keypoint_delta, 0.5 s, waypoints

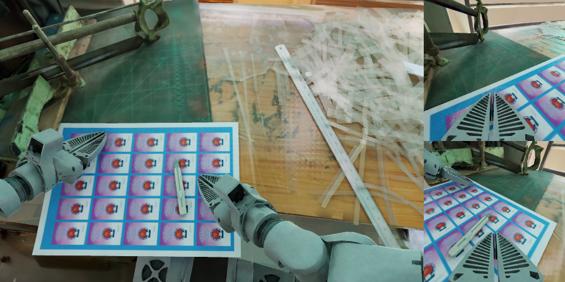R -53 769 220, -54 62 57, 73 0 69, 3. L -318 777 341, 39 60 70, 87 0 -49, 3. Camera 802, -4 92 39, 100 4 0

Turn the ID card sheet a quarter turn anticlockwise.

R498505498504501504498501498 L500501500500500500500500500
